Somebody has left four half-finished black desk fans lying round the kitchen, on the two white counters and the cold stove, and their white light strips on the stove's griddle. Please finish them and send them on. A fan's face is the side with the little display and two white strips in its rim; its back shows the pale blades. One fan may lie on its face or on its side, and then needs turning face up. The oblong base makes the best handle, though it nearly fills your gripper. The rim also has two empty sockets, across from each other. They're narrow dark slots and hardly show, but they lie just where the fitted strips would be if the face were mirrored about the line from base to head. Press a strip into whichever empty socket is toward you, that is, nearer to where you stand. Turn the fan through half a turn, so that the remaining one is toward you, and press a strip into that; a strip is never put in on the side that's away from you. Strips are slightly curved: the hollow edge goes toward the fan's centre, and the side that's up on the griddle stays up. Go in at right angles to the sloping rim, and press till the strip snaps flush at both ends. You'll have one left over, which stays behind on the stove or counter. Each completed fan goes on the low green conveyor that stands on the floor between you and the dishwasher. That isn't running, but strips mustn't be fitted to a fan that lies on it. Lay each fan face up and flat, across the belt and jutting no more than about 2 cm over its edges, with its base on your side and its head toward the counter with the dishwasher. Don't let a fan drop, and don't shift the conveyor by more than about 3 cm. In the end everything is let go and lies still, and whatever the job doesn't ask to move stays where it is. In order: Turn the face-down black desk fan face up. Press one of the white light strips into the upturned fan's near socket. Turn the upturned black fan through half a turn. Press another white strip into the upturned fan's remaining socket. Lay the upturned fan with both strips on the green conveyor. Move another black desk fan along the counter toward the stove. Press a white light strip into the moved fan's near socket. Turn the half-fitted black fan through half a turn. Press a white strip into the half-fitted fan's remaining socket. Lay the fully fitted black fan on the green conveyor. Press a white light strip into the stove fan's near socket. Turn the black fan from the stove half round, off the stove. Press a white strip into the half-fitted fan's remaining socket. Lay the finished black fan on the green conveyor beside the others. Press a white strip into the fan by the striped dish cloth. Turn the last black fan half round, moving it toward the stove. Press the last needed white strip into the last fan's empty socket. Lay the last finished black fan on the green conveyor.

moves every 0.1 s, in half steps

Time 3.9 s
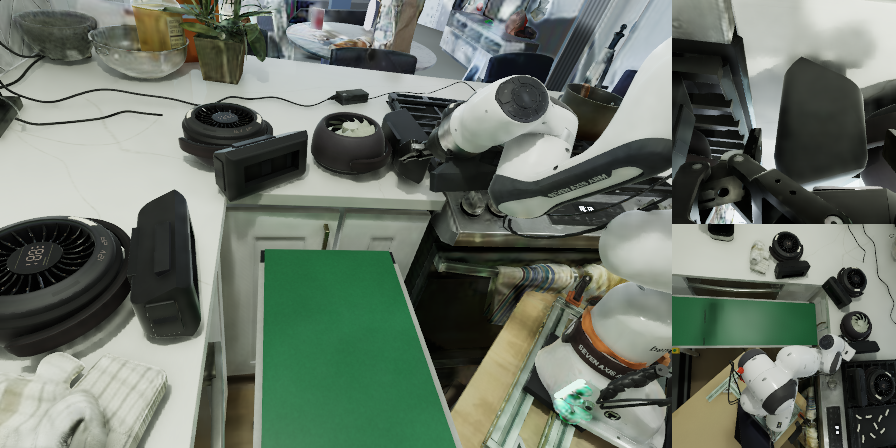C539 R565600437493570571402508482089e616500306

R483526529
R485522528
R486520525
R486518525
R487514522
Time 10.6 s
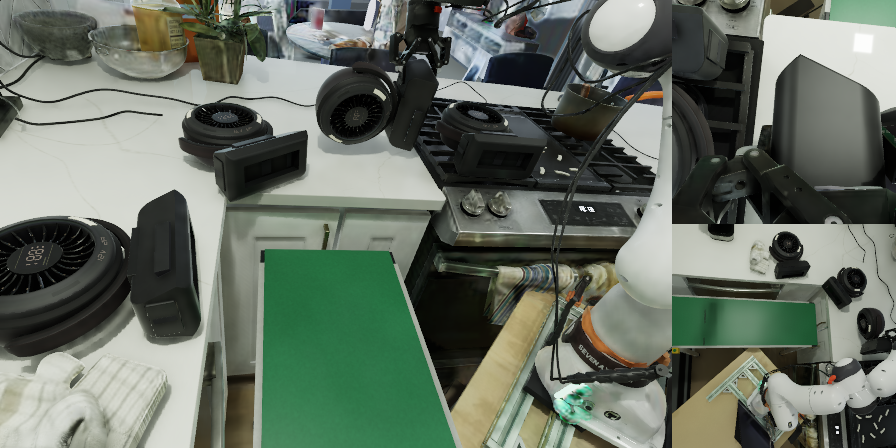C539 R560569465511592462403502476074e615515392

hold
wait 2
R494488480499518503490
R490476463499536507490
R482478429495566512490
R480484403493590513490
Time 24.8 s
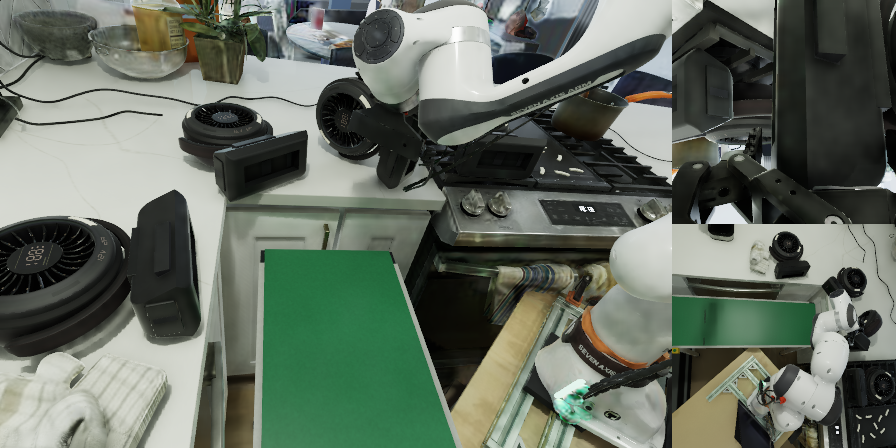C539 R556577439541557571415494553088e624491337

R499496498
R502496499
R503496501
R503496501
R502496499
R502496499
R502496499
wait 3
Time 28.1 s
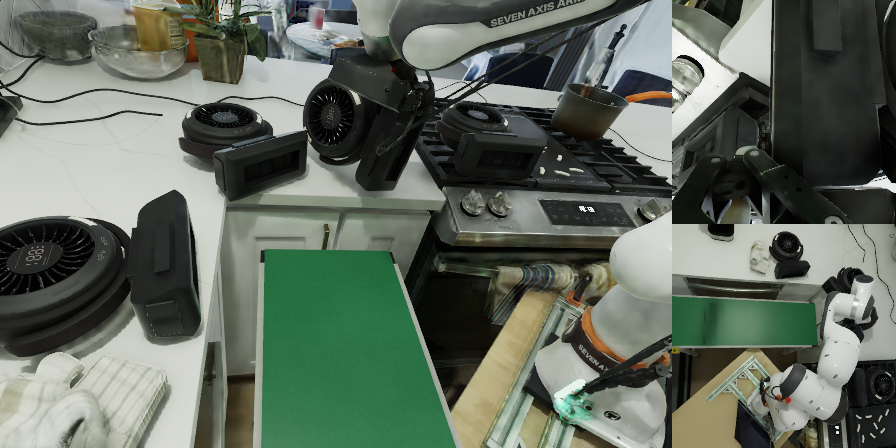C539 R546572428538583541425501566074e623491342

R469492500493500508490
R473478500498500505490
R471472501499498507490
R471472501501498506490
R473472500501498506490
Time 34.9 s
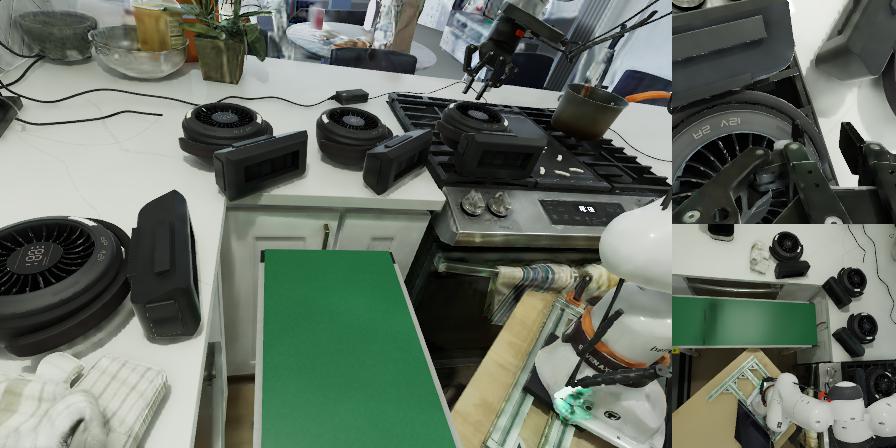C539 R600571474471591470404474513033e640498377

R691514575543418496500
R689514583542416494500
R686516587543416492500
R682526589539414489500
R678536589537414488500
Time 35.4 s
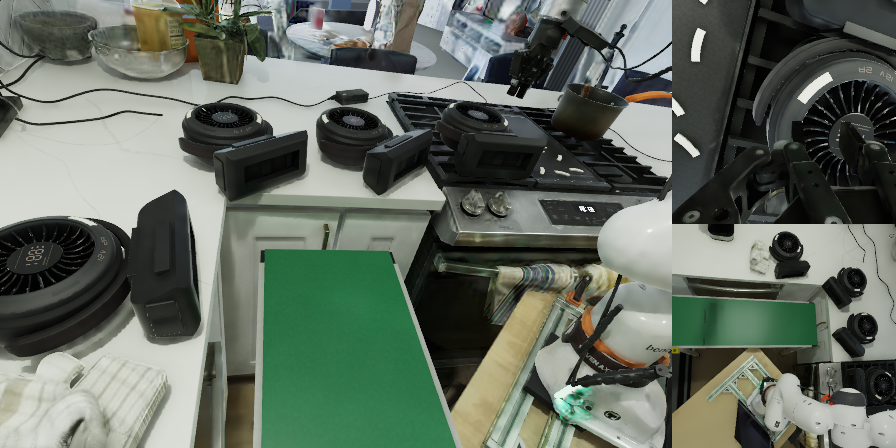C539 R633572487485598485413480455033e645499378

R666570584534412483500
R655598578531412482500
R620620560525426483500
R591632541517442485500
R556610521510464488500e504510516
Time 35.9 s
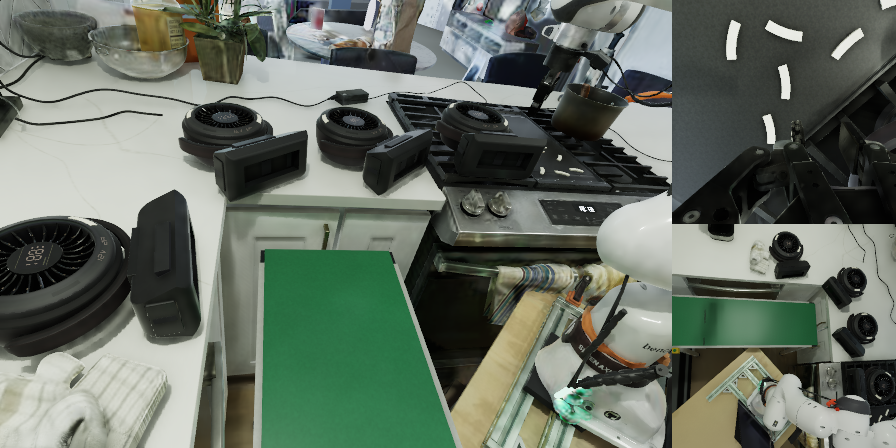C539 R656587500496600498442496418033e650502382

R533586508506480490500e497506511
R519552502504492491500
R508528498504496494500
R508514498504498494500
R512512496502498495500
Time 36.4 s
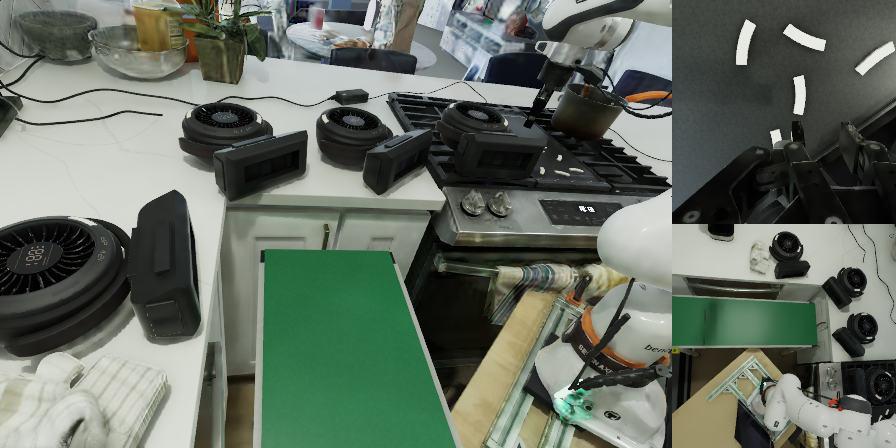C539 R658594501498600499447498415033e650503384

R513512495
R513512495
R512510496
R509508495
R504502495
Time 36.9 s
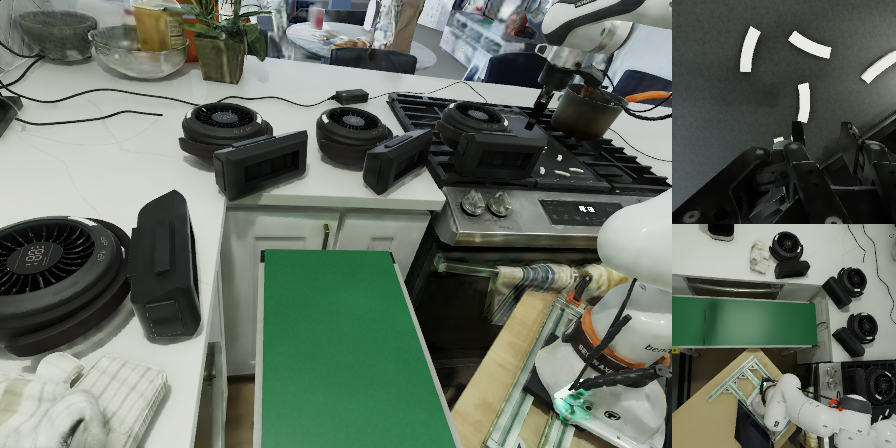C539 R659596501500600499448499415033e650503384

R501498497
R501496497
R499496498
hold
hold
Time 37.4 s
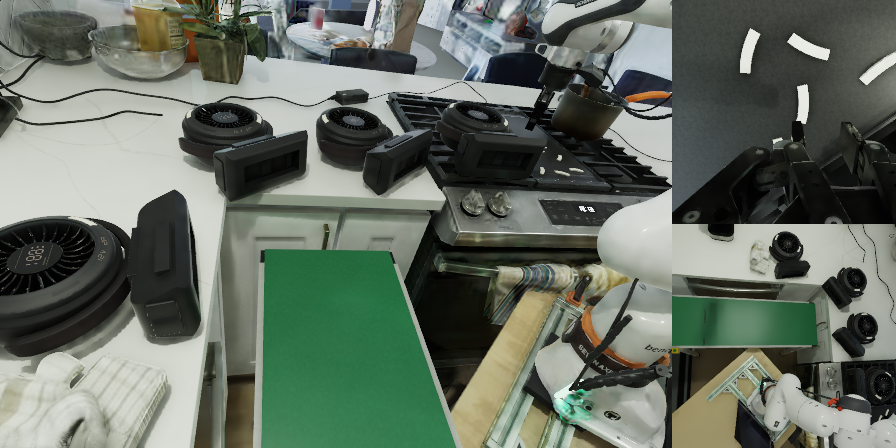C539 R659596500500600500448500415033e650503383

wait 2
R504512503
R508522507
R512532510
R514540513
R509548513
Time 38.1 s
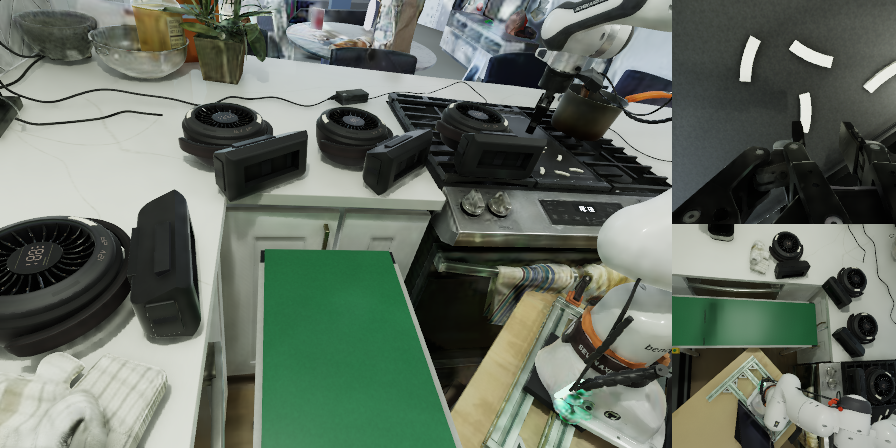C539 R661599500501600499447500415033e650503384

R506552512
R502552513
R501548511
R501534511
R501528511
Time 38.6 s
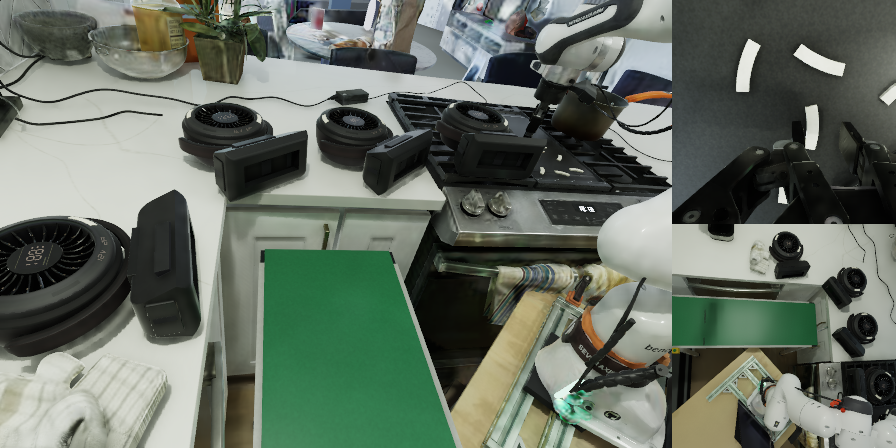C539 R661606500501600499448500415033e651505386

R501524511
R501520511
R500522509
R500524509
R500526509
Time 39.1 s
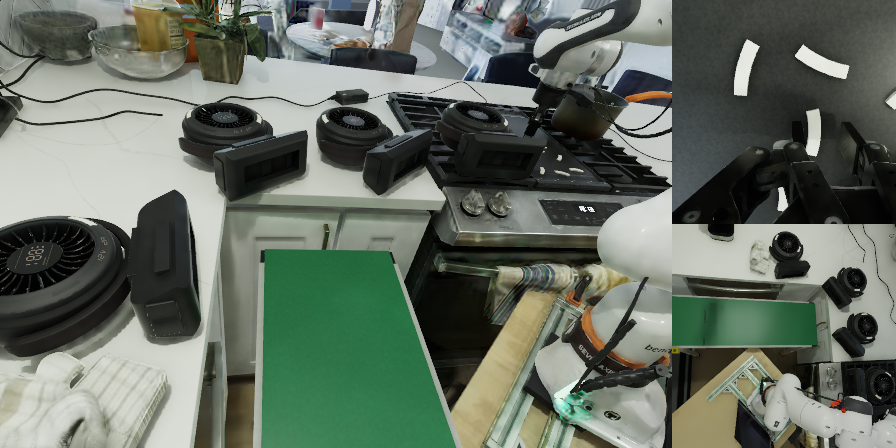C539 R661609500501600499448500415033e651505387

R501528511
R501526511
R501520511
R501514511
R501512511
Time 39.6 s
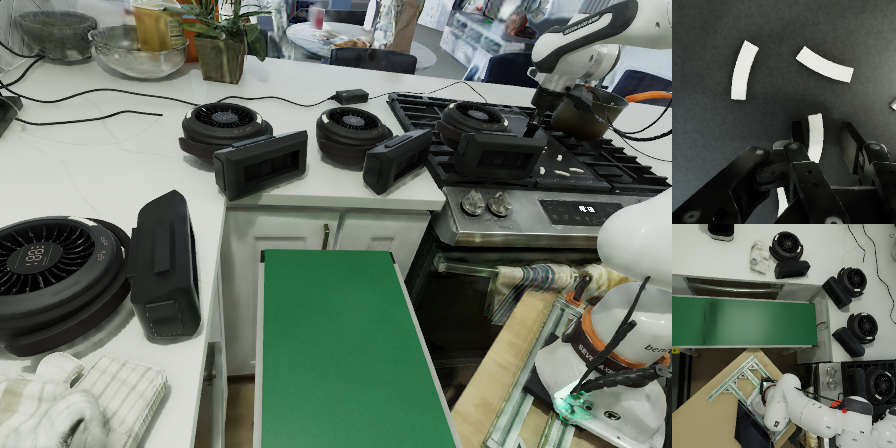C539 R661611500501600500448500415033e651506387

R501512511
R500512509
R500512509
R500512509
R500512509
R498504510501498502500
R497496511
R497496511
R497496511
R497502511501496502492
R497506511501496502492
R496508509501496502487
R497512508499496503493
R497512508499496503491
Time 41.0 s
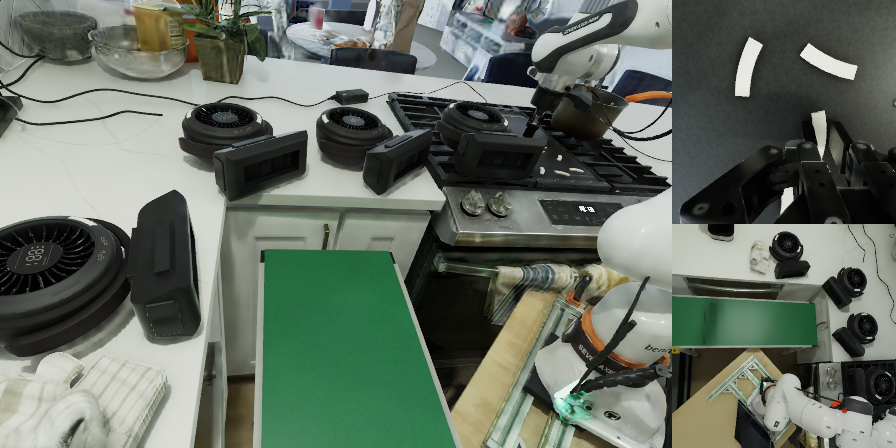C539 R661611501501600500448501414017e651506387

R496512506
R496512506499498503495
R496510506
R496510506499498503495
R496510506
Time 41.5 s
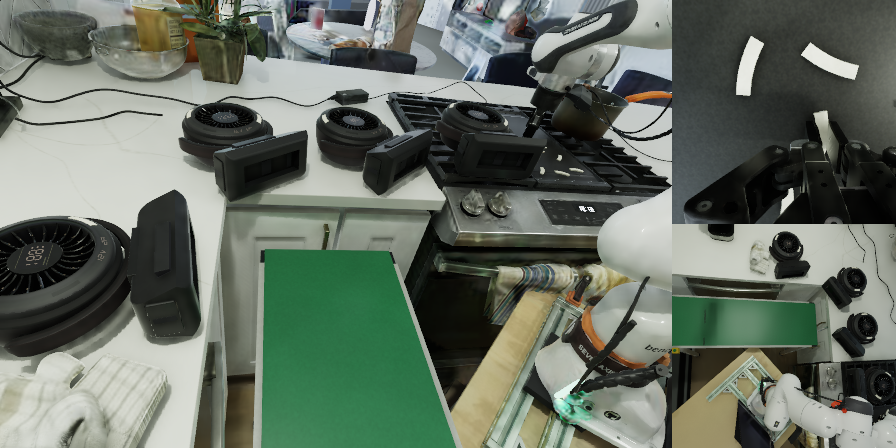C539 R661611501501600500449501414012e651506387

R496510506499498503494
R496504502499498503495
R496504502499500503489
R496504502499500503489
R496504502499500503489
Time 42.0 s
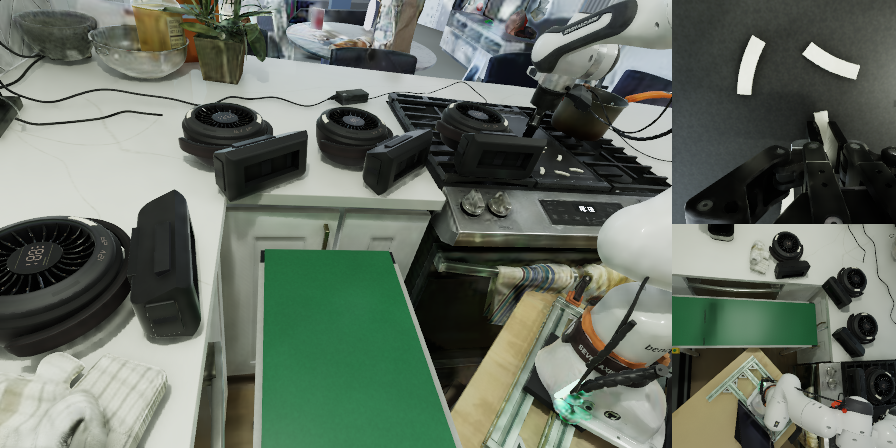C539 R661610501501600501449501414011e651505387

R496504502
R496504502
R496504502
R496504502
R496504502
R496504502
R496504502
R496484502
R496464502
R480420497501498502490
R465378489503496501490
R438340471505492502490
R416316453509488500490
R398314440509488500490
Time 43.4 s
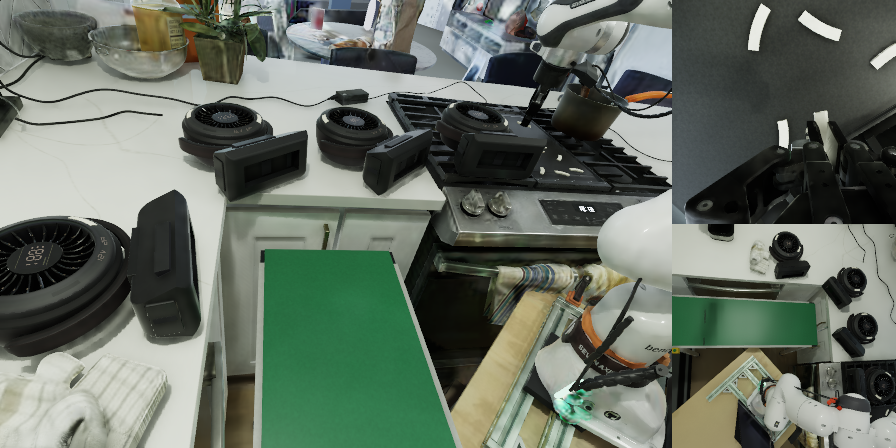C539 R654592503501600506453506412011e648501381

R389322431511486499490
R374356429509488500490
R365388430509488500490
R348428431509490500490
R335456436509492500490
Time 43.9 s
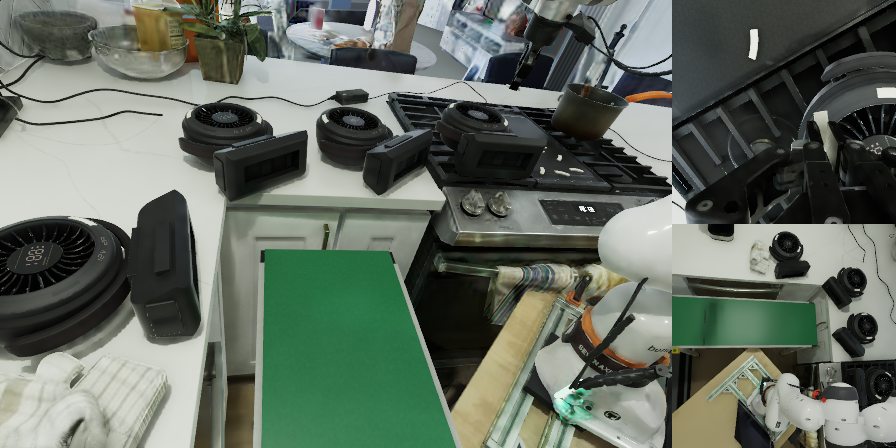C539 R629569497502599514463514408011e640494368

R326476436511492499490
R323486440513494498490
R330490434514494497490
R337490431515494495490
R342488424516494492490
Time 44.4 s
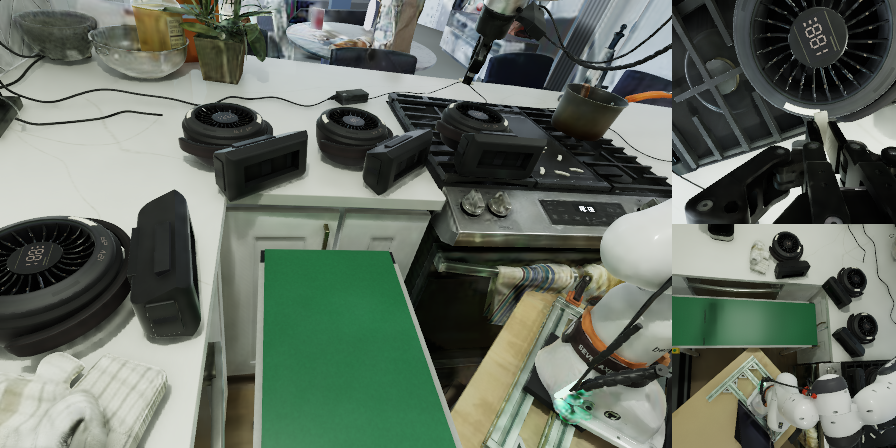C539 R594568488500598521471520406011e633492361

R345486417516494492490
R349486411516494492490
R353486406517494494490
R360486401519494493490
R364486396519494493490
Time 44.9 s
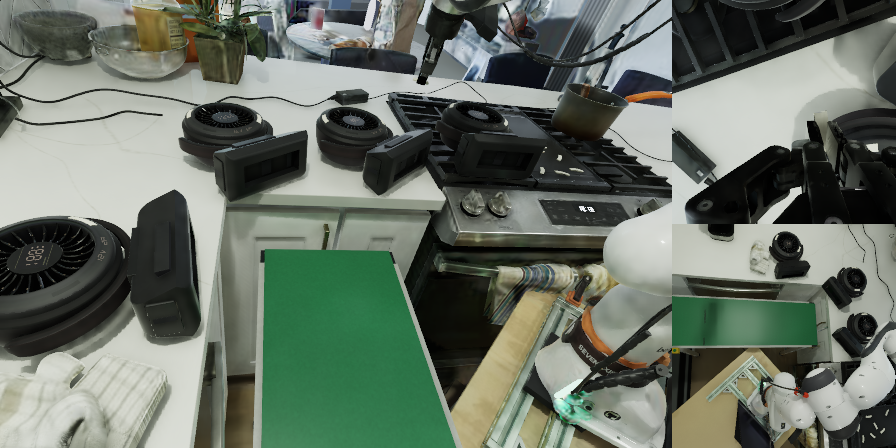C539 R561568473501596529479528406011e628492356

R369490389518494491490
R373492387518496491490
R381510386518496491490
R390526386519496493490
R400552387516494492490
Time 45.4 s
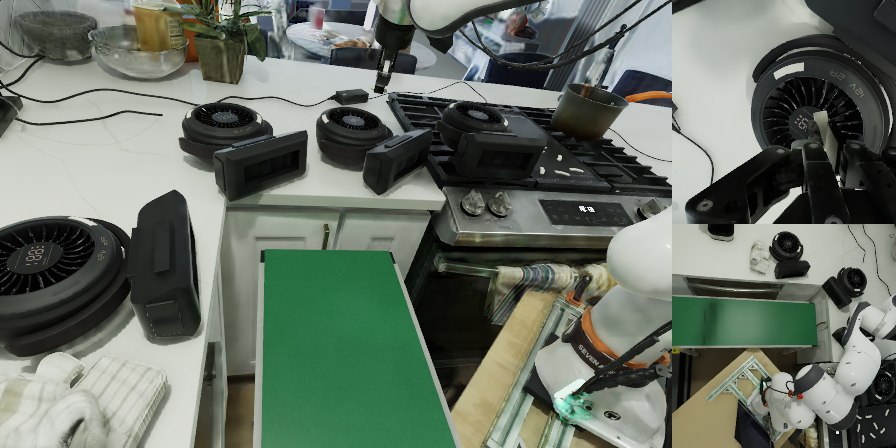C539 R534571452503592538488538408011e624492352

R403570390517494494490
R437580433512498496490
R465582475508502498490
R494564510
R505546527
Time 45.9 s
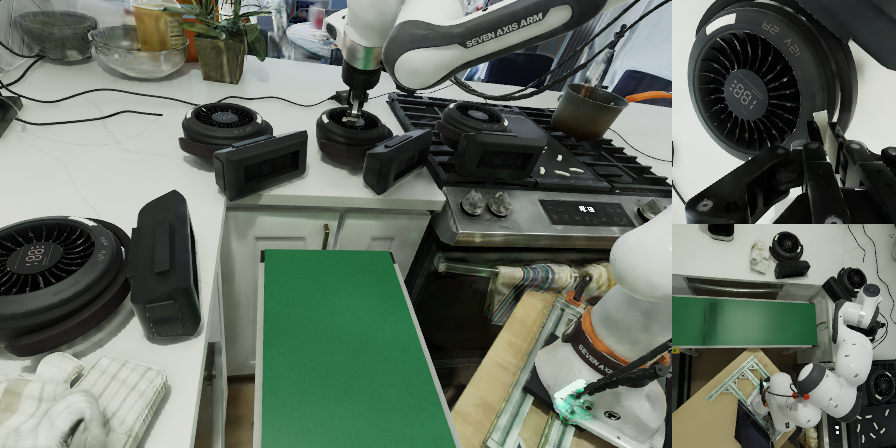C539 R523585441505590543493543410011e621493356

R506522521
R507504514504504503490
R506490508505504502490
R508484507505506502490
R510484506504506500490
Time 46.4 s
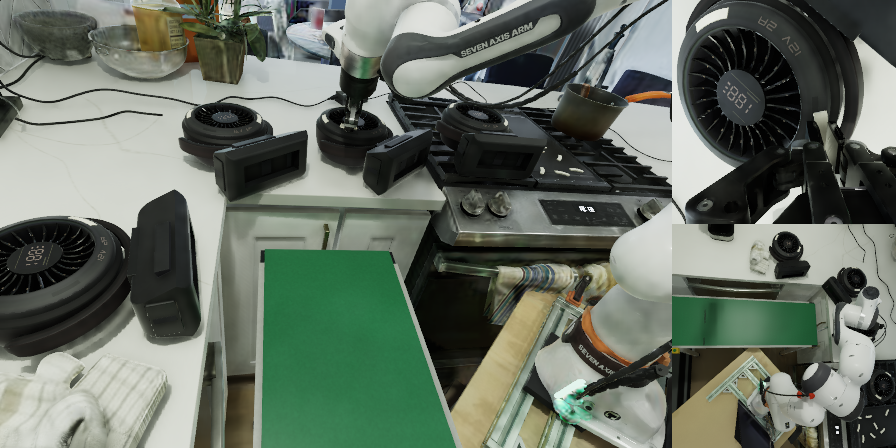C539 R522589443504591542493542410011e621494359

R512484505504506500490
R512484505504504500490e499496480
R511484503
R507488501
R503494492
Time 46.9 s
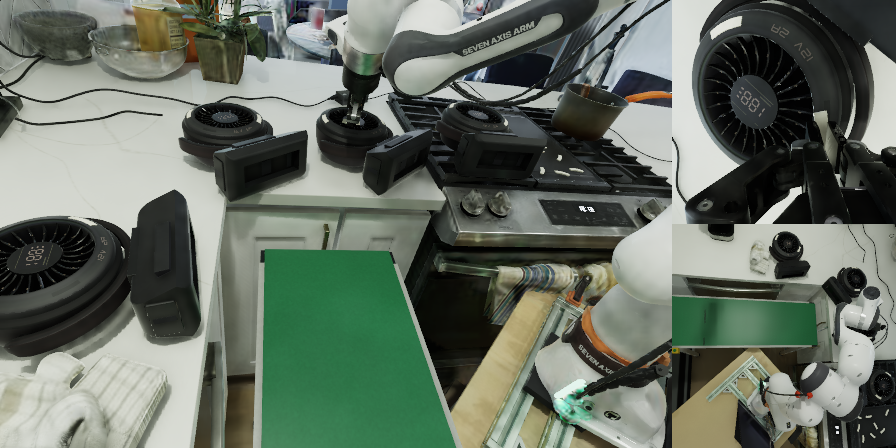C539 R524587445504589545491545411011e621494358

R502500490
R503506492
R504508494
R503506496
R501504497
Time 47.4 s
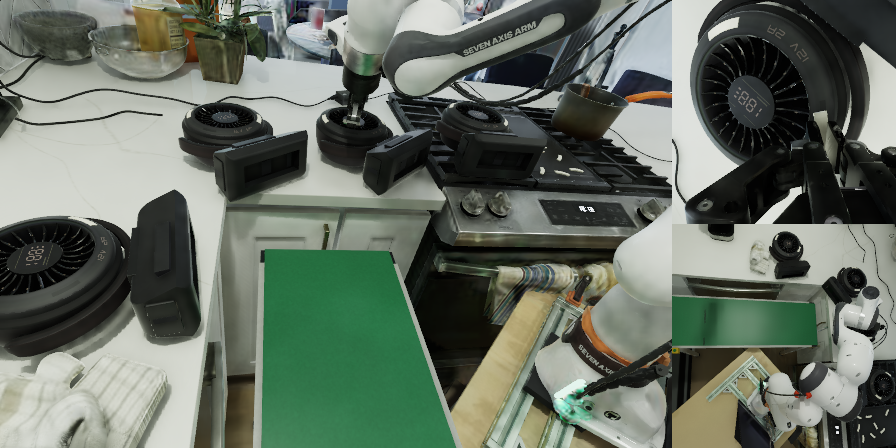C539 R524587444505590544491545411011e621494357

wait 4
R503502501
R504506500
R507510501
R509510500
R506512504
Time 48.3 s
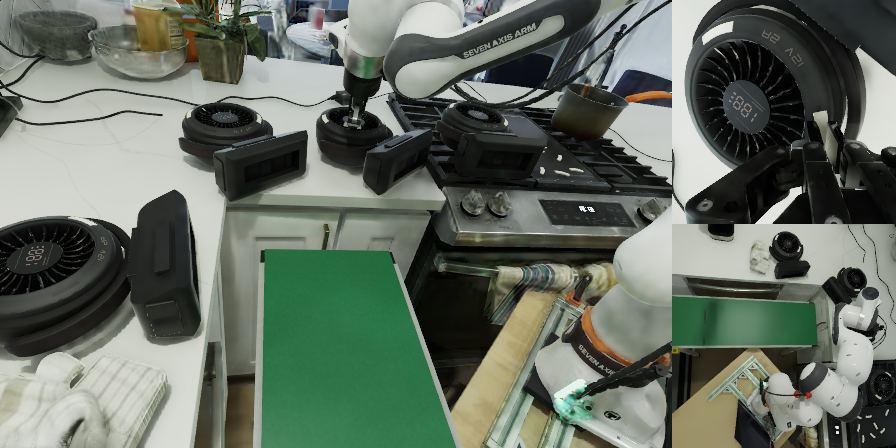C539 R525588443505590544491544411011e621494357

R505510506
R504510507
R502510508
R499508507
R497504508
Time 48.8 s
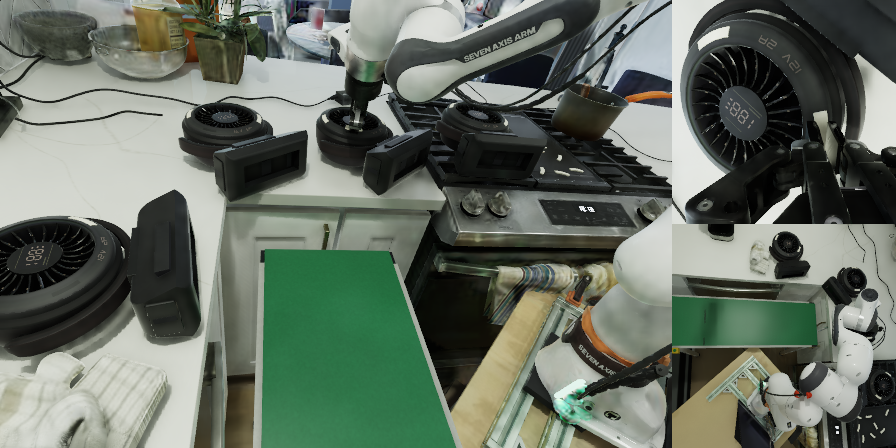C539 R526590443505590543491544410011e621494357

R496502506
R496502506
R496502506
R496502506
R497502508
R499502507
R499502507
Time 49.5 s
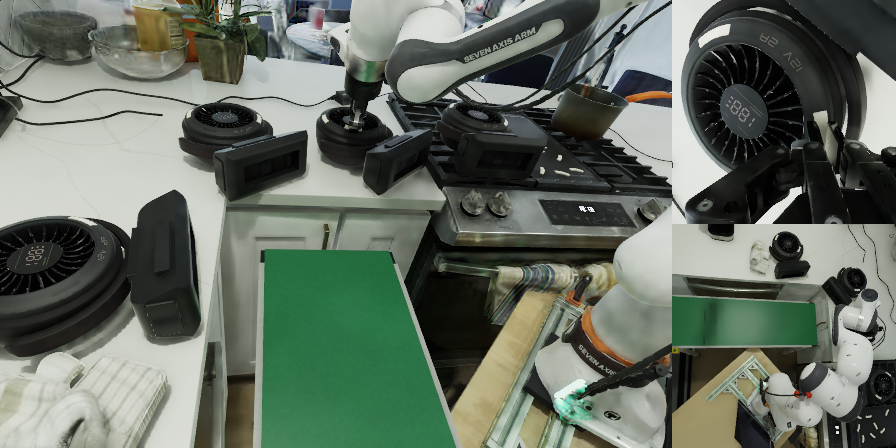C539 R525590444505590544491544411011e621494357

R498504505
R500504504
R499504503
hold
hold
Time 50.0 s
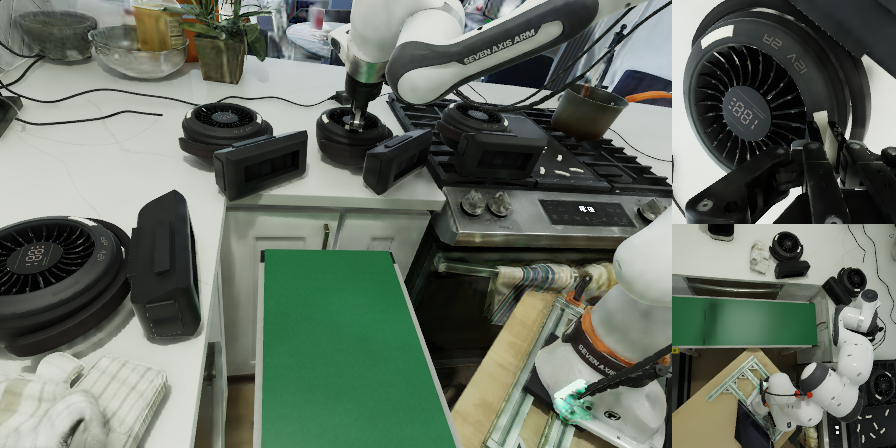C539 R526590444505590544491544411011e621494358

hold
R496498497
R496498497
hold
hold
hold
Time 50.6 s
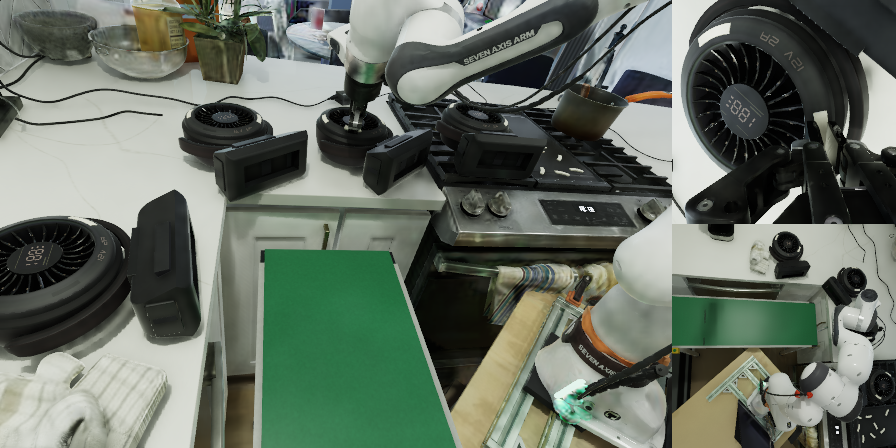C539 R525590444504590544491544411011e621494358

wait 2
R500502504
R501508506
R499512507
R499514507
R497516508
R501518511
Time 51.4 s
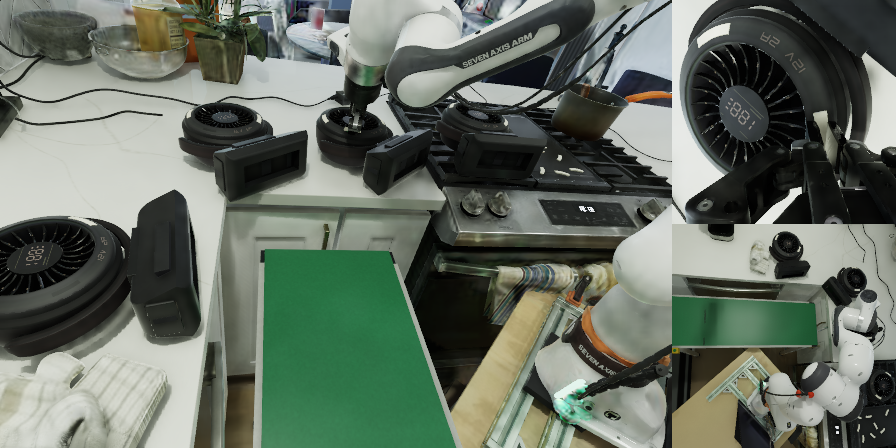C539 R525592445504590544491545411011e620494359

R501518511
R501518511
R502514508
R502512508
R502510508
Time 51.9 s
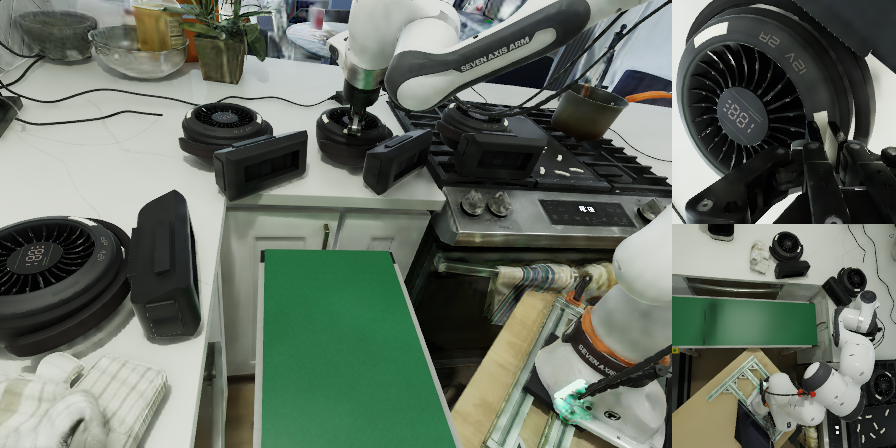C539 R525593446504589544491545411011e620495360

R501506506
R500506504
R500506504
R500506504
R500506504
R501506506
R501510506
R501512506
R501510506
R501510506
R501512506
R501512506
R501510506
R501510506
R501510506
R502516508
R502522508
R501528511
R500500500
hold
R502500499
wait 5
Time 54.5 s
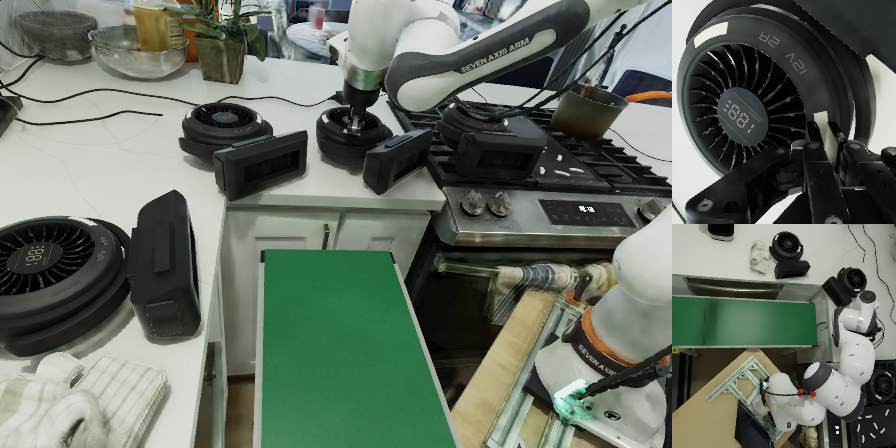C539 R525594446505589545491545411011e620495360

R502498499500500500514
R501498497500500500508
R501496497500500500508
R501496497
R501476488
R500456478
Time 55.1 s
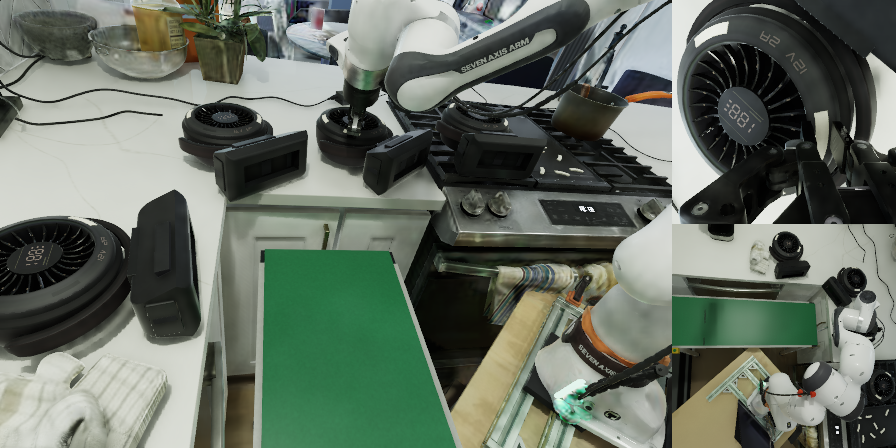C539 R525593446504589545491545411019e620494360

R519436475487478491540
R529434474482468487540
R554426479470450477540
R554438483473452478540
R573458485467440479540
